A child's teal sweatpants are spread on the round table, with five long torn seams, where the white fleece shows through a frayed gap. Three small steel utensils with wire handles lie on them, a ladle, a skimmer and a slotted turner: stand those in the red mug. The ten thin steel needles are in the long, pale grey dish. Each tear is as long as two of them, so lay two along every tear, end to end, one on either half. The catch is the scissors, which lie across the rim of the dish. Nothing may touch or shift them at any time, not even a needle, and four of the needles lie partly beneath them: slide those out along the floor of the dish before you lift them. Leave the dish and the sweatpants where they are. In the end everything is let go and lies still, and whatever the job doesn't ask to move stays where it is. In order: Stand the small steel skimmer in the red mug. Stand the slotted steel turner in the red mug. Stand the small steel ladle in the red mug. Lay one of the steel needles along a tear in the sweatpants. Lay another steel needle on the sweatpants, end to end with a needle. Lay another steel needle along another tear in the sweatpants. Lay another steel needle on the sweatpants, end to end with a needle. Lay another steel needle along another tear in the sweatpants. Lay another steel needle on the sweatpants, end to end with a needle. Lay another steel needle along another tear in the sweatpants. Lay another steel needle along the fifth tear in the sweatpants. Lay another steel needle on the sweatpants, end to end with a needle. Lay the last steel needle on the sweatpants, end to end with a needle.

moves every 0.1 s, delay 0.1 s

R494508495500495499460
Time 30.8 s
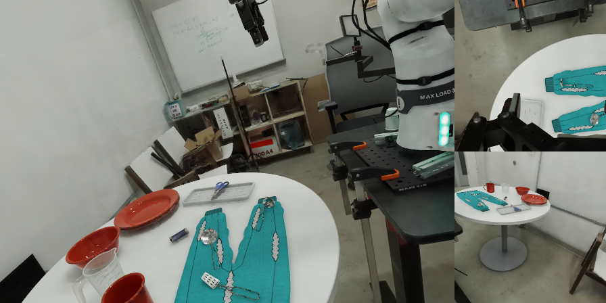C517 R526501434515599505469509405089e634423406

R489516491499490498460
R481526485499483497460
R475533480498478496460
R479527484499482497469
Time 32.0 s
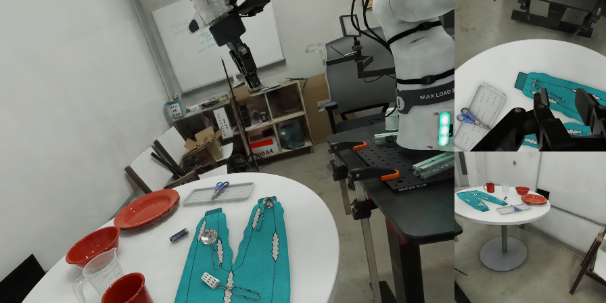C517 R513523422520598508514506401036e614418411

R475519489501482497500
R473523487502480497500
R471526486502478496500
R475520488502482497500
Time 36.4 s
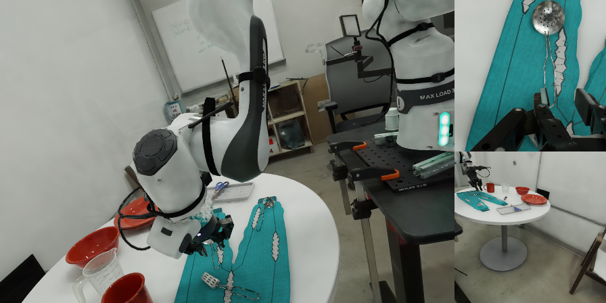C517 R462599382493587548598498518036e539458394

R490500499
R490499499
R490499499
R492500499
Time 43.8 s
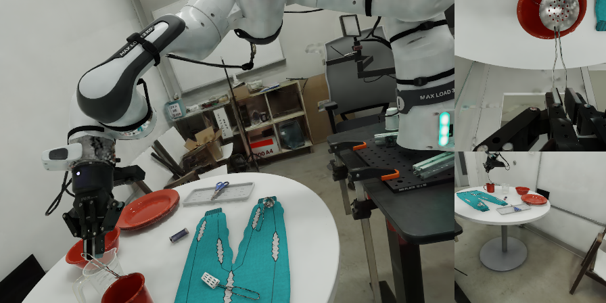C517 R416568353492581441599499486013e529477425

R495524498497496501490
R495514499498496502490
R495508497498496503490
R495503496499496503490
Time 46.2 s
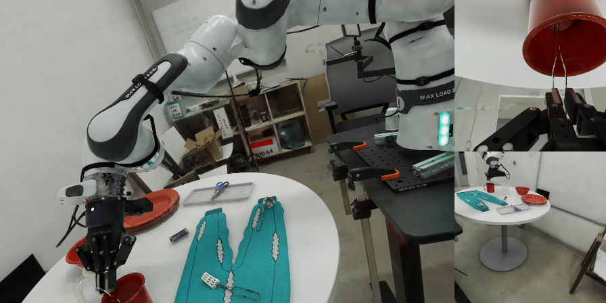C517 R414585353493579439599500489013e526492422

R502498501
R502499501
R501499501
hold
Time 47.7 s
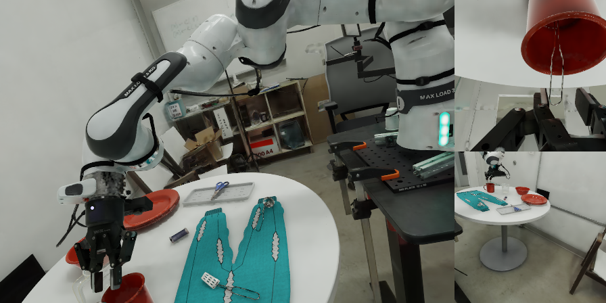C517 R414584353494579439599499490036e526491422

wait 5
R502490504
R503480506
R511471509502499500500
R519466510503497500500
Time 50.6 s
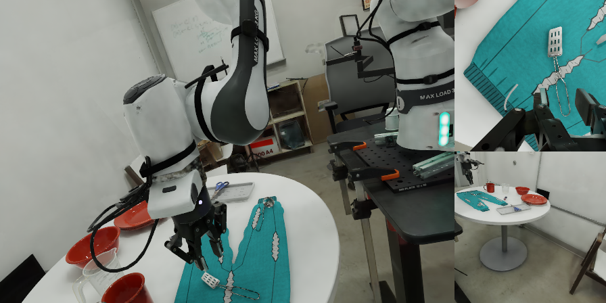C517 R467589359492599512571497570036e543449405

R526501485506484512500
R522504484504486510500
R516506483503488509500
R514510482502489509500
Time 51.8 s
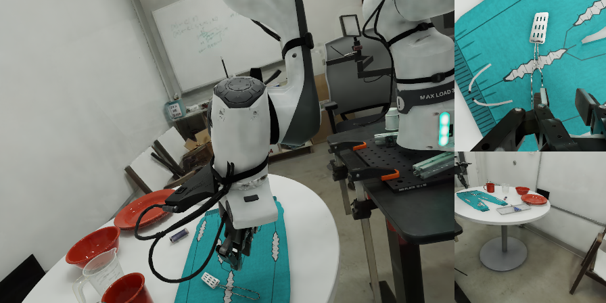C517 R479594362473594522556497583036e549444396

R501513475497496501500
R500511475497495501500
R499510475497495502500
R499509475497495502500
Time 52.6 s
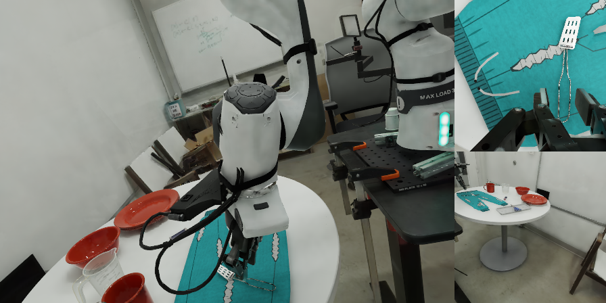C517 R481597357472594519553499585036e548446394

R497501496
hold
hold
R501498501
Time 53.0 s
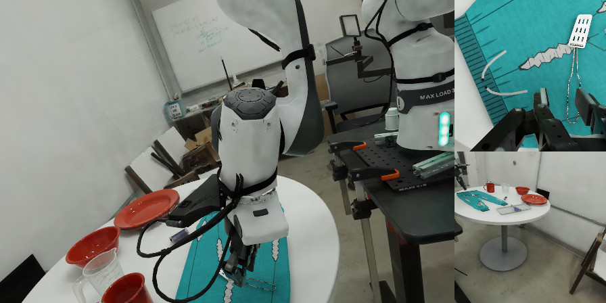C517 R479598355471594518552500585036e546447394

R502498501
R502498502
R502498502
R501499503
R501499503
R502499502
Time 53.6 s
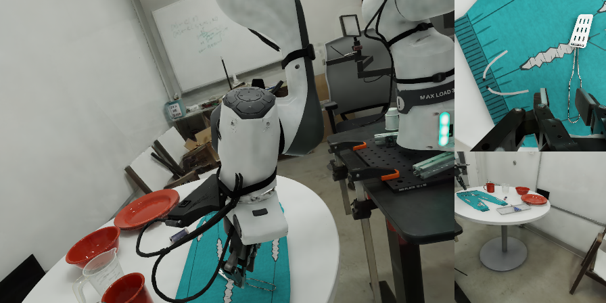C517 R479598355471594517552500585036e546447394

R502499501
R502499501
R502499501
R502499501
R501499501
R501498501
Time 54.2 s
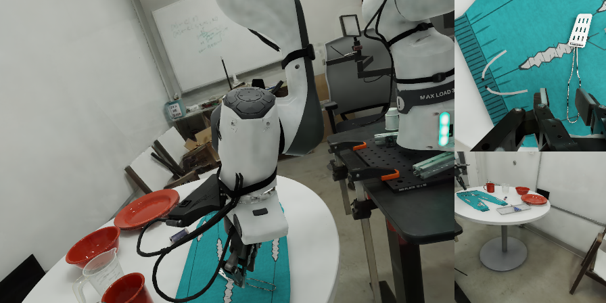C517 R480598355471594517552500585036e546447394

R500498501
R500498501
R507498502503501504500
R513498503505502506500
R517498504506502508500
R514497504506502507500
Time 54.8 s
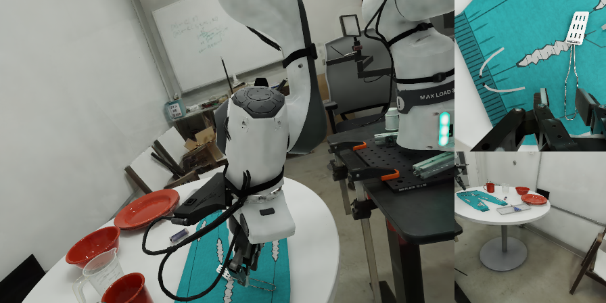C517 R482599355469593519552500585036e547447393

R510496504505502507500
R507495505505503507500
R506495506505503507500
R506496506505503507500
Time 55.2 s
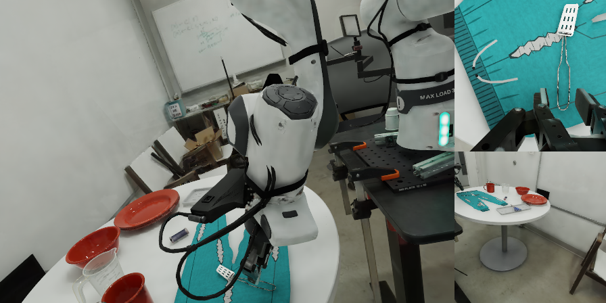C517 R486598356464591522553500585036e550445390

R507496505505502506500
R506497504504502506500
R503497504503501505500
R500497504503501504500
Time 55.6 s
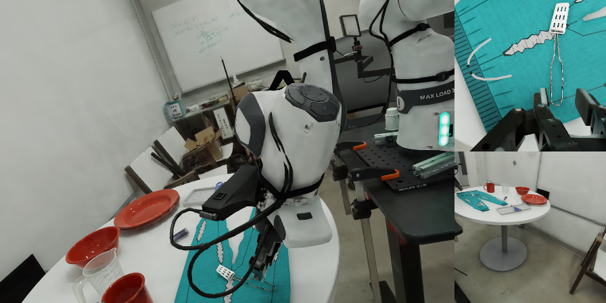C517 R489598356461588526555500584036e551444388

R498497504502501503500
R496497503502501502500
R496497503
R497498502
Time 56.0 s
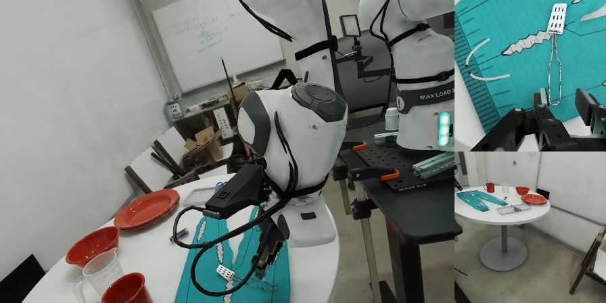C517 R489598357460588526555500584036e552444388

R498498501
hold
hold
hold
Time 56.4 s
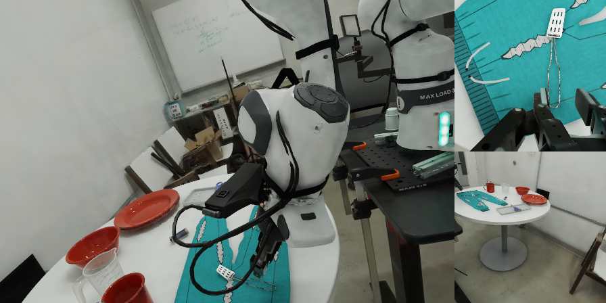C517 R489597357459587528555500584036e553444387

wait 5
R498511501
R497519502
R496522502
R494526501
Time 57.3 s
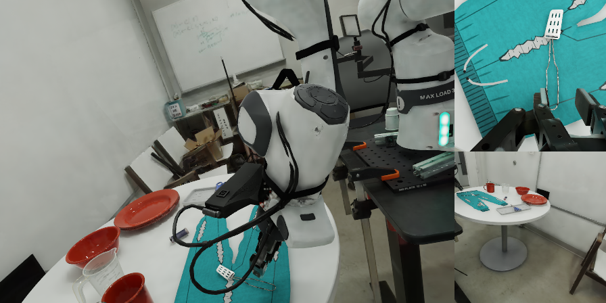C517 R489598358459587529556499583036e552444386

R492527499
R491526497
R491524496
R492519495
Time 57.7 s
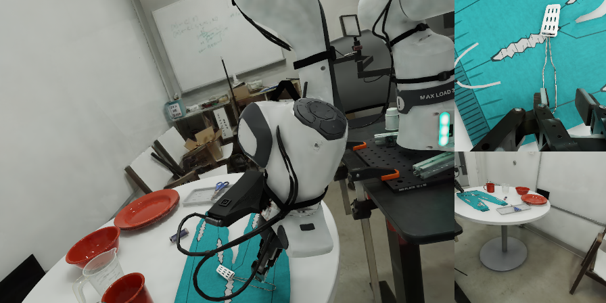C517 R488603360460587530557498582036e550447386

R493518495
R494518495
R495516495
R496515494
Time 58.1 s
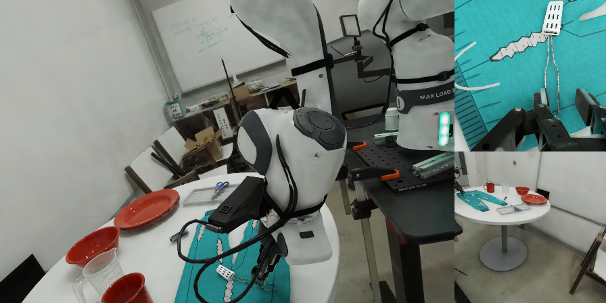C517 R488605360460586530557498582036e548449385

R496515494
R496514494
R496514494
R496513495
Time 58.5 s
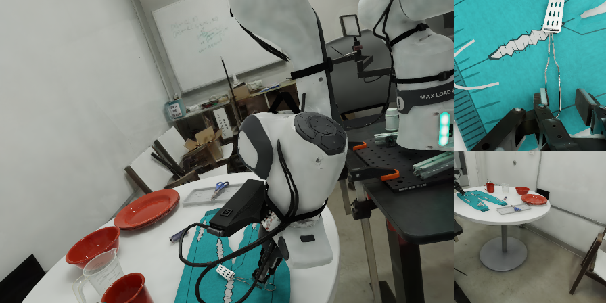C517 R488607360460587530557498582036e547450384

R496511495
R496510495
R496510495
R496510495
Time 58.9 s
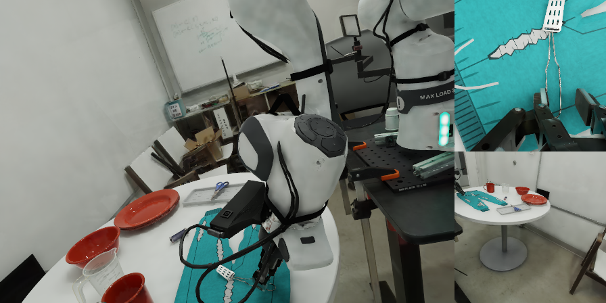C517 R487607360459586530557498582036e547451384

R497509495
R498508496
R499504497
R500502498
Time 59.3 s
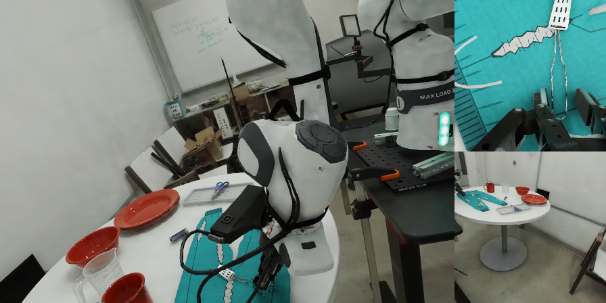C517 R487609359459586528555499583036e546453384

R501502499
R501502500
R501502500
R501502500500500500464
R501502500500500500464
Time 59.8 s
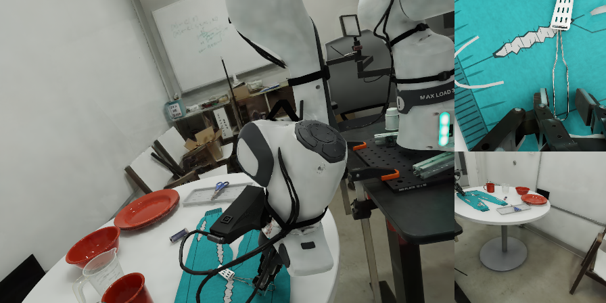C517 R486609358458587528555499583035e546453384

R501502500500500500466
R503500500500500500477
R504497501500500500486e502497502
R504497501500500500486
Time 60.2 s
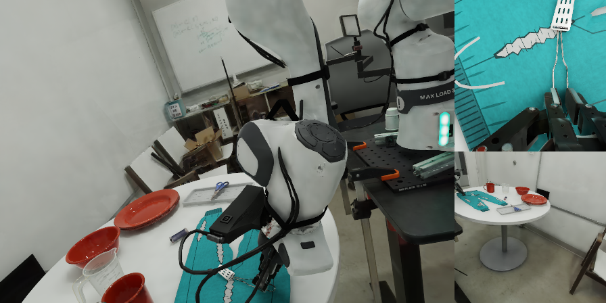C517 R486609358458586528555500584015e546453384

R504497501500501499486
R504497501
R504497501
R504497501
R504497501
R504497501
R504497501
R504497501
R504497501
R503497502
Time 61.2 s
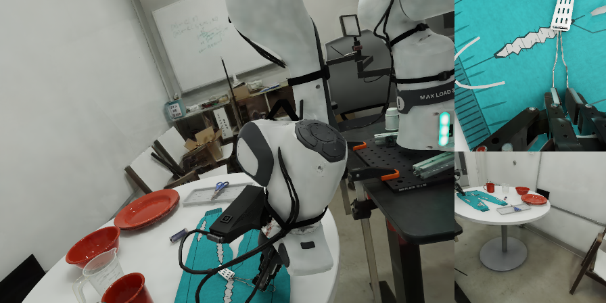C517 R486609358458587528556500583015e546453384

R503497502
R502497503
R501497503
R499497503
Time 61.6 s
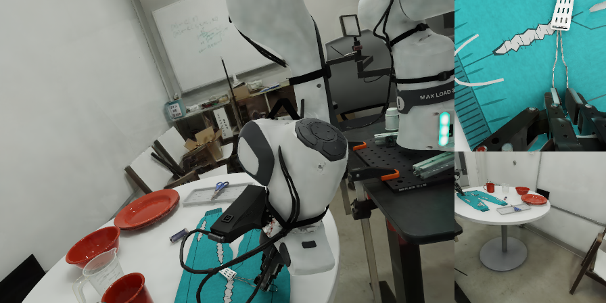C517 R487609358459587528556500583015e546452384

R498497502
R498498501
hold
hold
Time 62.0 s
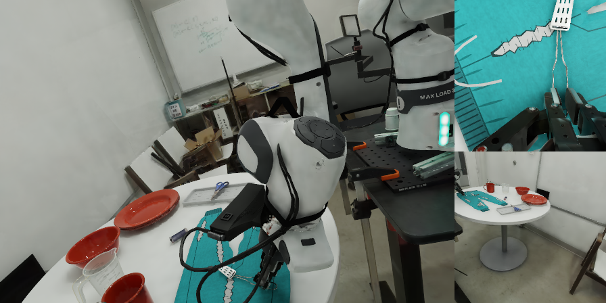C517 R487608359459587528556499583015e546452385

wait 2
R499488500
R499476500
R496460500
R493448501499501500490
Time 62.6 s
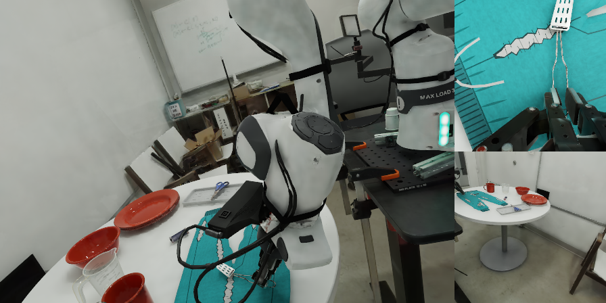C517 R487606358460587528556499583015e548450385

R486450502496508496490
R481457503494514492490
R476467503492518490490
R472475502490520489490
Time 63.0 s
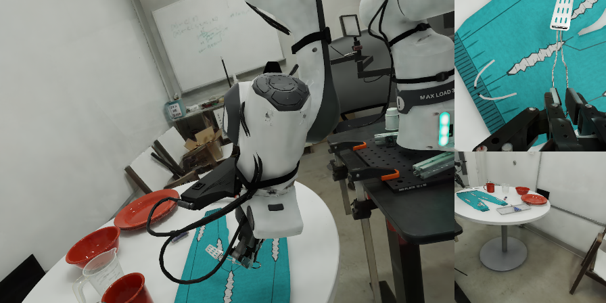C517 R483591358467590527563500577015e553442391

R468481499489520489490
R465483497488521489490
R463484495487521490490
R461485493487521491490
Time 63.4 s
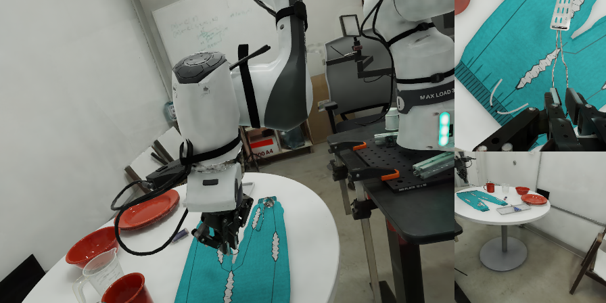C517 R475583359483596522579500562015e552440398

R460487492486521491490
R460490491485522492490
R459491491484522492490
R458491492484522493490
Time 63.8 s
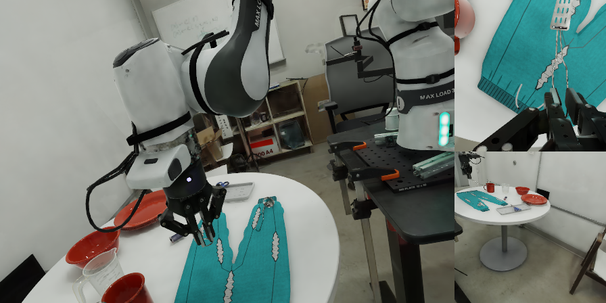C517 R466576359495599510590500543015e550441404

R457490492484522494490
R457489492483522494490
R457489492483522495490
R457488493482522496490
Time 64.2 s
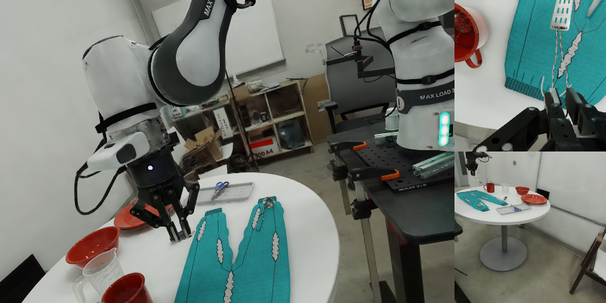C517 R456570358501600494598501522015e547444409

R457488494482522497490
R457488494482523498490
R456488494482524499490
R455488494482525500490
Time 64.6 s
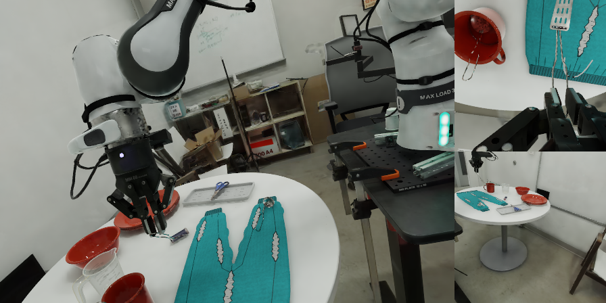C517 R447563357500597477600500501015e545447414

R453489493482525502490
R452490494482525502490
R451493495483526503490
R449495496483526504490
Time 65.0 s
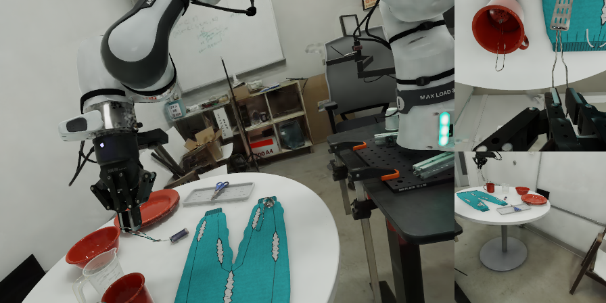C517 R437558356491592461598500479015e543449419

R448497496483526505490
R448499496482526506490
R445503497486520504490
R443506499490515503490
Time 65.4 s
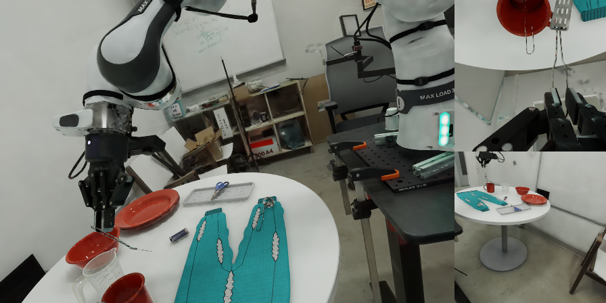C517 R425554355476584451591501458015e541453421

R446519502493510501490
R451531503495508501490
R463544503497506500490
R474549504499504500490
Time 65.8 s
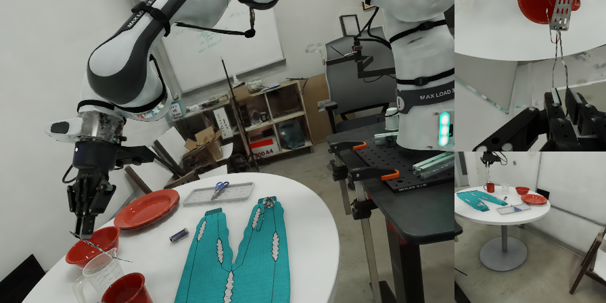C517 R414556355471580447587499451015e536460423

R480544505501503500490
R482539507502502502490
R483533507503502502490
R484530507503502502490
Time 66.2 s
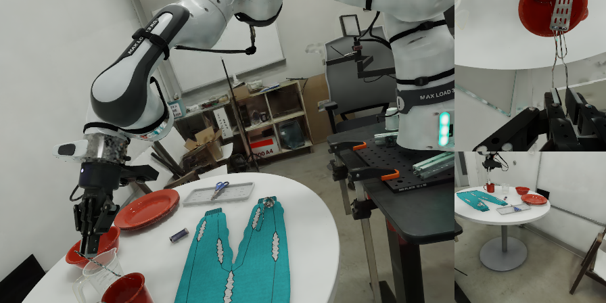C517 R412566356472579446586496450015e532468423

R486528507503502502490
R486525507504502502490
R487524506504501502490
R487524506504501502490
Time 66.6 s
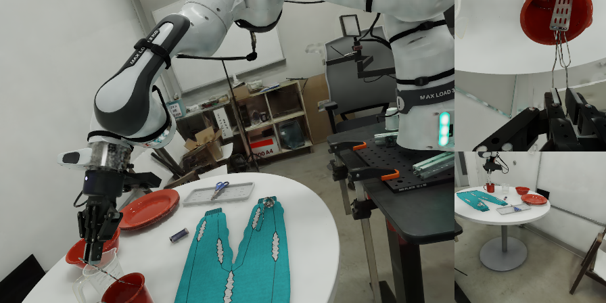C517 R412570356472579446586496449015e531471423

R487524506504501502490
R487525506504502502490
R487523506504502502490
R487520506504502502490
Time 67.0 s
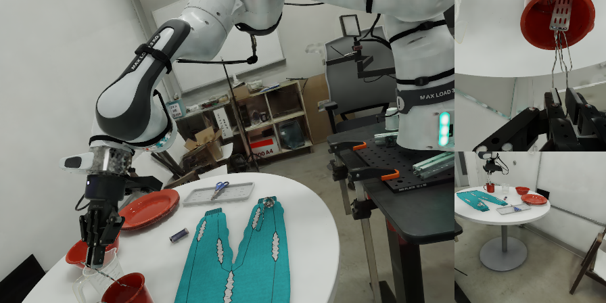C517 R412572356472579446586496449015e531472423

R487517506504501502490
R487515506504501503490
R488515506504501502490
R489516506503502502490
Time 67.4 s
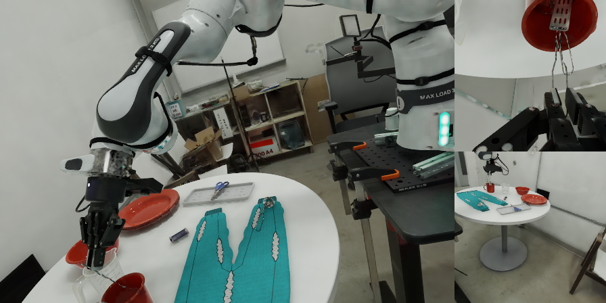C517 R411573356471579446586497450015e530473423

R490514504503502501490
R492510502
R495505501
R497500500
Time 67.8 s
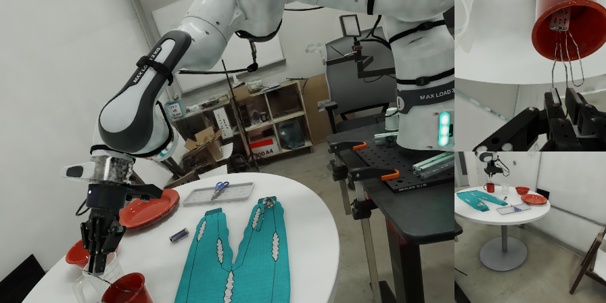C517 R409577357470580448586500449015e529476422

R499497501
R501497502
R502498501
R503499501
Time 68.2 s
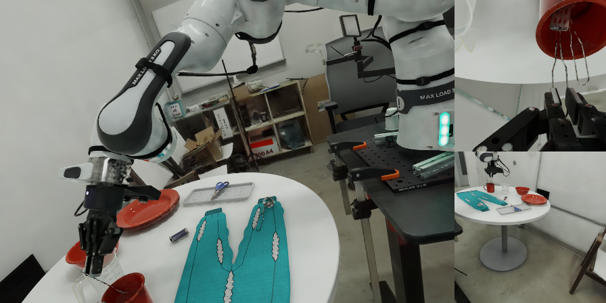C517 R408577357469580449585500448015e529477421

R504499501
R504499501
R504499501
R504499501
R504499501
R504499501
R504499501
R503499501
R503499501
R502499501
R502499501
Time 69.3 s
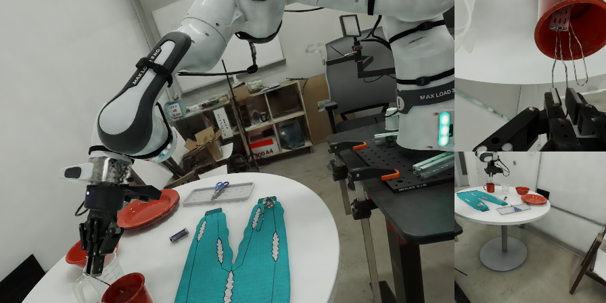C517 R408577357469580449585499448015e529477421

hold
hold
hold
hold
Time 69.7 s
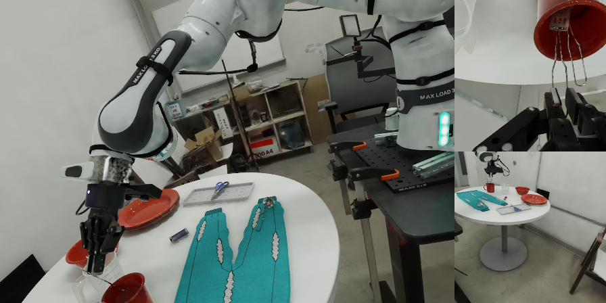C517 R409577358469580449585499448015e529476421

hold
R500500499499500500521
R499500499499500500521
R499500499499500500521
R499500499499500500513
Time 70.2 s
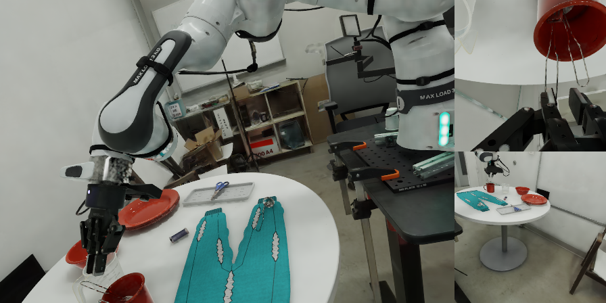C517 R409577358469580449585499448027e529476422

hold
hold
hold
hold
